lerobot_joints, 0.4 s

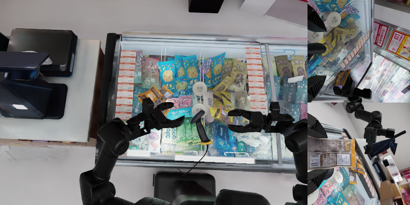R joints -18 -43 5 -118 -53 57 59, 402 -97 145, 5 97 -23, 89 -15 -43, 65. L joints -12 52 8 -124 90 61 -13, 430 137 183, 41 -86 -30, -72 -51 47, 86. Camera 237 247 1078, 24 1 -97, 4 -100 0
{"right_j1.pos": -17.7, "right_j2.pos": -42.8, "right_j3.pos": 5.2, "right_j4.pos": -117.9, "right_j5.pos": -52.6, "right_j6.pos": 57.3, "right_j7.pos": 58.6, "right_grip.pos": 69, "left_j1.pos": -11.7, "left_j2.pos": 51.9, "left_j3.pos": 7.7, "left_j4.pos": -124.4, "left_j5.pos": 90.1, "left_j6.pos": 61.4, "left_j7.pos": -13.0, "left_grip.pos": 91}

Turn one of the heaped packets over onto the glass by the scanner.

{"right_j1.pos": -40.6, "right_j2.pos": -48.6, "right_j3.pos": 30.5, "right_j4.pos": -108.1, "right_j5.pos": -28.9, "right_j6.pos": 50.5, "right_j7.pos": 73.3, "right_grip.pos": 58, "left_j1.pos": -36.6, "left_j2.pos": 62.1, "left_j3.pos": -13.1, "left_j4.pos": -117.5, "left_j5.pos": 69.5, "left_j6.pos": 72.4, "left_j7.pos": -22.0, "left_grip.pos": 91}
